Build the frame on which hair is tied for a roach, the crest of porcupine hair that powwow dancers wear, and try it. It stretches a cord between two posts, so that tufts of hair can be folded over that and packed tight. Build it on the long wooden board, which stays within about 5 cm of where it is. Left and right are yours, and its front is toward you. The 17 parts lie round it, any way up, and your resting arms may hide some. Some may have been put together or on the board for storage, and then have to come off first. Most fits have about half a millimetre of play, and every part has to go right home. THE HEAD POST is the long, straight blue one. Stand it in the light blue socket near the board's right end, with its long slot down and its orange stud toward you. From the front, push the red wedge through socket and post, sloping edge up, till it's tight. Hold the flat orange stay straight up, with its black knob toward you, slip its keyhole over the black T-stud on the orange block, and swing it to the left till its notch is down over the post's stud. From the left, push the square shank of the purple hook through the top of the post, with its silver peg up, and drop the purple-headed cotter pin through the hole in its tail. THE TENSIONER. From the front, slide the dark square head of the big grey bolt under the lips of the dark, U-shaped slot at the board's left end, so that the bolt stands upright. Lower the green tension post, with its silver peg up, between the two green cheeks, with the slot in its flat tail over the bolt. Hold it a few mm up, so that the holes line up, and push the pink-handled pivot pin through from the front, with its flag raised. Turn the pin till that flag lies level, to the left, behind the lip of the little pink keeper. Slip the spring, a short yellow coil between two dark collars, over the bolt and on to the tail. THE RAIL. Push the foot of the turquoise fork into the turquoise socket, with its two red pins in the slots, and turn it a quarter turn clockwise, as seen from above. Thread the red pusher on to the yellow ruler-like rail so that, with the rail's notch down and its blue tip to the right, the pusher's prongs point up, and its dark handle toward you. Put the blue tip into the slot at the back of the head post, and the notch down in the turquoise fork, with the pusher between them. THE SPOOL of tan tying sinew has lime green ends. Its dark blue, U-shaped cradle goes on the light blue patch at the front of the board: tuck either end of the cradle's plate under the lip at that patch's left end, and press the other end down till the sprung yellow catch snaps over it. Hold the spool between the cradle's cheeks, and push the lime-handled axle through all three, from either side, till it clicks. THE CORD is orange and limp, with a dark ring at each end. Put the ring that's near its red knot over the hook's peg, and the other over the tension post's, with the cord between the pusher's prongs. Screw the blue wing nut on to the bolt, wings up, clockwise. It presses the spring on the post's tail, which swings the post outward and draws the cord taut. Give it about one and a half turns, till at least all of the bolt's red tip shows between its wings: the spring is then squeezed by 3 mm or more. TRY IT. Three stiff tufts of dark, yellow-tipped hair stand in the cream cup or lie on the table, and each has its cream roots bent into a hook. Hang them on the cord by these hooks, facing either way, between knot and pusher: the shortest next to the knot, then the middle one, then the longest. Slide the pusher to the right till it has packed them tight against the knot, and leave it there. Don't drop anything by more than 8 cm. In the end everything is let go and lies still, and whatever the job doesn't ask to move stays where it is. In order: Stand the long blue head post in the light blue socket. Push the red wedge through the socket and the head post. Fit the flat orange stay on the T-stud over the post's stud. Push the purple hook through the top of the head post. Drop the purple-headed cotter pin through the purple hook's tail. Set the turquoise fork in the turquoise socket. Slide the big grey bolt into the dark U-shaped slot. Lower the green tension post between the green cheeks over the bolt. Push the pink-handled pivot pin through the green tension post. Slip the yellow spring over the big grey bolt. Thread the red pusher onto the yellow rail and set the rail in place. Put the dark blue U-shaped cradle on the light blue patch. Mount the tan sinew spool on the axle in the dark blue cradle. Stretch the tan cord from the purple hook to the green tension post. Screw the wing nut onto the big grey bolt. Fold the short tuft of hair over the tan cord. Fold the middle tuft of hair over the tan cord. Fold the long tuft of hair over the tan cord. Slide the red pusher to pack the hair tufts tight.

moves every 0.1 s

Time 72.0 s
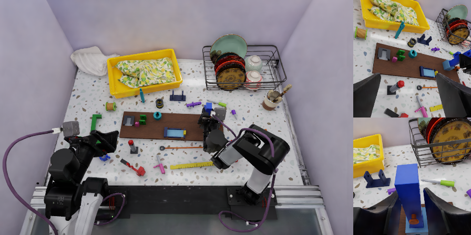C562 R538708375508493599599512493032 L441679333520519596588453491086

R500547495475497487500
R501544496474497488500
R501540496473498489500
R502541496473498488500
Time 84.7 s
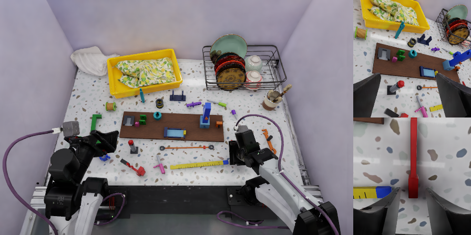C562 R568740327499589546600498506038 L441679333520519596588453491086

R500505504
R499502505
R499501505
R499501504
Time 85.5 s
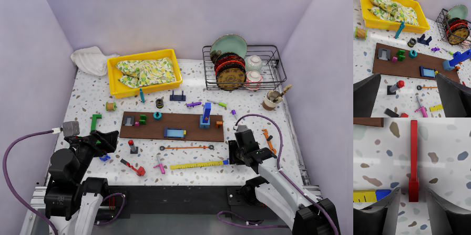C562 R568741328499588547600499505038 L441679333520519596588453491086

hold
hold
R500501500500500500462
R500501500500500500462
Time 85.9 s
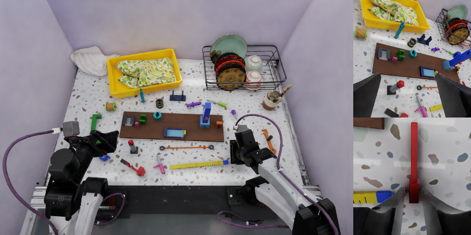C562 R568741329498588548600499505020 L441679333520519596588453491086

R500501499500500500475
R501501498499500500487
R501501498499500500487
R500501498499500500487
R500501498
R501501498
R500501498
R500501498
R500501498
R500501498
R501501498
R501501498
R500501498
R500501498
R501501498
R500501498
R500501498
R499492499499495500490
R498484501499490500490
R502481510501483500490
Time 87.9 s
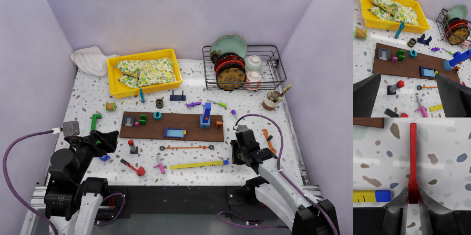C562 R569740328497589546600499508014 L441679333520519596588453491086

R506479520504478500490
R511480532507475501490
R513480540509472501490
R516481545510470501490
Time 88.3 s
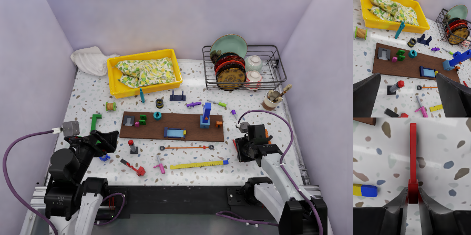C562 R575740331490590541597501523014 L441679333520519596588453491086

R519481549511470501490
R522482549511471500490
R522483548512473500490
R515483541512478500490
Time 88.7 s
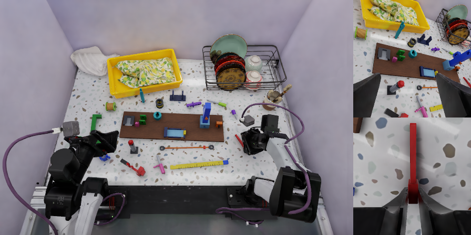C562 R581739338481591538592503539014 L441679333520519596588453491086

R513484539512482500490
R512485536511485500490
R514486536510488500490
R511486531510491500490
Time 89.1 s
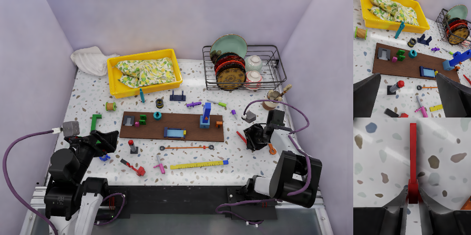C562 R586740343475590536586503551014 L441679333520519596588453491086

R508489528509494499490
R505491525509496499490
R506494525508498500490
R506493523508499500490
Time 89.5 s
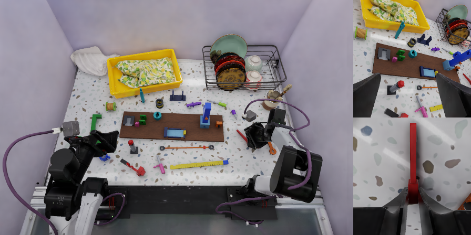C562 R587740346473589537584503553014 L441679333520519596588453491086

R505495519506499500490
R505496515505500499490
R504499514504500499490
R504500513504500499490
R504499513504500499490
R504499513504500499490
R504499513504500499490
R504499513504500499490
R504500513504500499490
R504499513504500499490
R504499513504500499490
R504499513504500499490
R504499513504500499490
R504499513504500499490
R504499513504500499490
R504499514504500499490
R504499513504500499490
R504499513504500499524
R504499513504500499524
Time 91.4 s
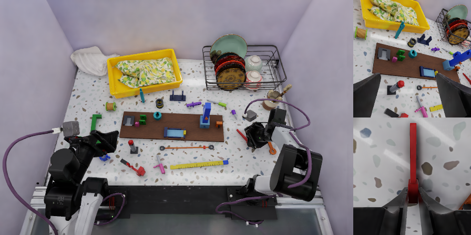C562 R587740346472588538584504553024 L441679333520519596588453491086

R504499513504500499522
R507500514504500497500
R500500500500500500500
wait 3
R498494501503498502500
R496487503506497504500
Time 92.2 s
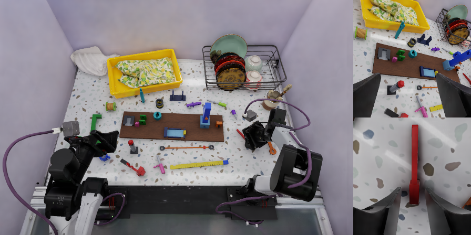C562 R586740346471588538584504553036 L441679333520519596588453491086

R496485504512496507500
R497482505518495509500
R498482508524494510500
R498480512528493510500
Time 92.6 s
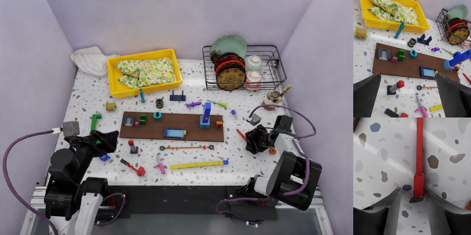C562 R586740343466583544584506553036 L441679333520519596588453491086

R499480514531493510500
R500479513532493510500
R502479512533494510500
R502479511533494509500
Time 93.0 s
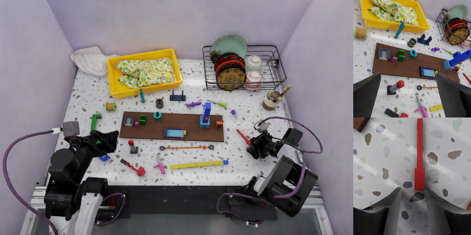C562 R587739341458566562585504553036 L441679333520519596588453491086

R502480511528495507500
R502482510522495504500
R503485510517496503500
R504489507514498503500
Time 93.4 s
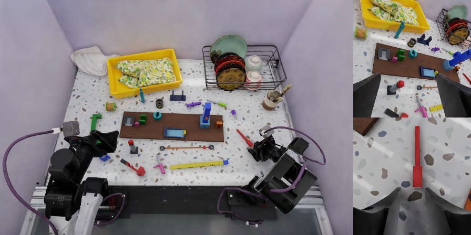C562 R588738341455554571585501553036 L441679333520519596588453491086

R504492505512500504500
R503491505510499503500
R502489508509498501500
R502488509508497500500
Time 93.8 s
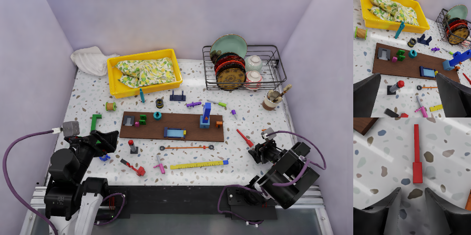C562 R589739340454550573585501552036 L441679333520519596588453491086

R502488509507498500500
R502488509507498500500
R502488509507498500500
R502489508506498500500
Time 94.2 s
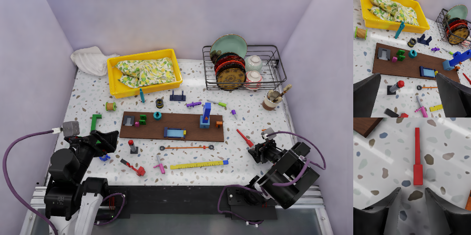C562 R588738340453548574585501553036 L441679333520519596588453491086

R503491507505499499500
R504493505503500499500
R503496503
R503498502
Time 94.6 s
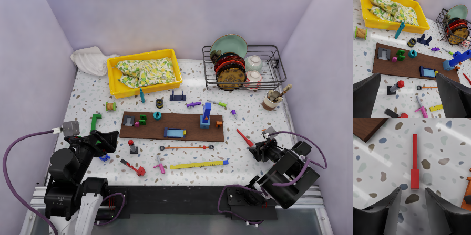C562 R589736342453545575584499554036 L441679333520519596588453491086

R502499501
hold
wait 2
R503503505501502499500
R504505510502503497500
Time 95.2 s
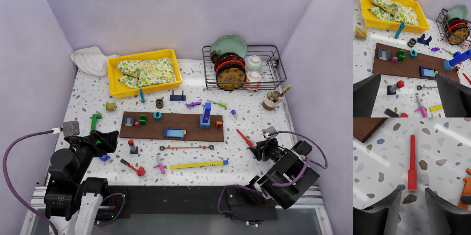C562 R590736343454545577585496553036 L441679333520519596588453491086

R505506512502503497500
R498510508
R494510504498501500500
R490513500496500502500
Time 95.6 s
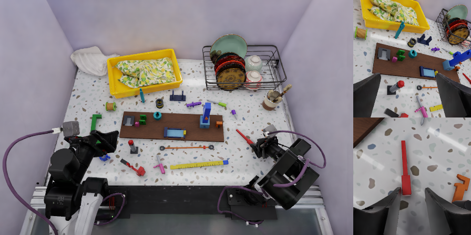C562 R591735346456542579585492552036 L441679333520519596588453491086

R489514498495500502500
R488515497494499502500
R488515496494499502500
R491514496494500502500
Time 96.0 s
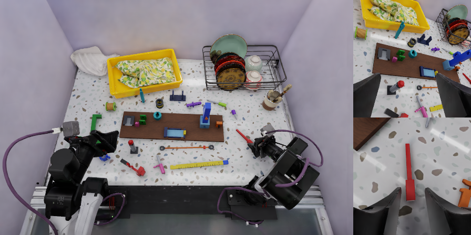C562 R588736347454542578584493554036 L441679333520519596588453491086

R494513495494501501500
R496512494494501501500
R496512494494501501500
R495512494495501501500
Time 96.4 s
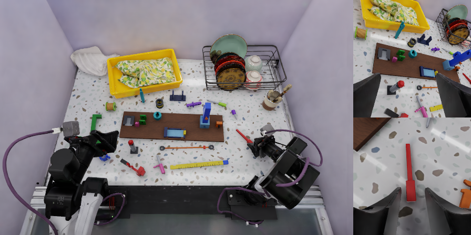C562 R588737347454542578584494553036 L441679333520519596588453491086

R495512494495501501500
R496510495495501501500
R498506497497500500500
R500503499
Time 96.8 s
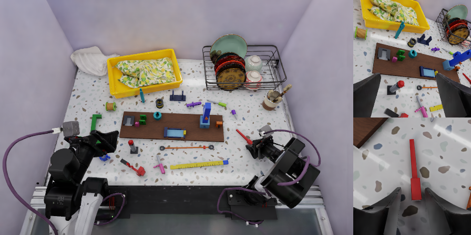C562 R587739346454544577585497553036 L441679333520519596588453491086

R500502499
R500502499
R500502499
R500502499
R500502499
R500502499
R500502499
R500502499
R500502499
R500502499499500499463
R500502499499500499463
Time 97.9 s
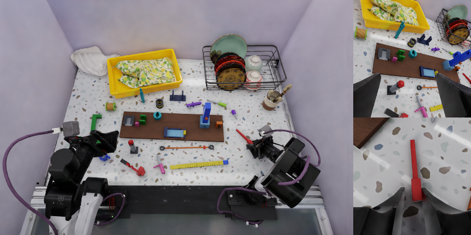C562 R586739346453544576584497554019 L441679333520519596588453491086

R502502499499501499475
R502501499499501499487
R502501499499501499487
R502501499499501499487
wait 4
R497492495495501502490
